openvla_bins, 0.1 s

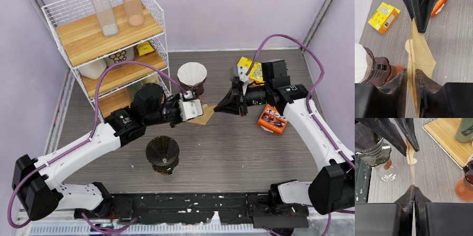R 126 -31 810, -95 12 28, 6 -83 56, 2. L 51 -26 808, 87 -16 46, 21 97 -8, 10. Camera 958, -4 -50 -87

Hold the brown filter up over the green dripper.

128 128 128 128 128 128 0 128 127 128 129 128 128 150
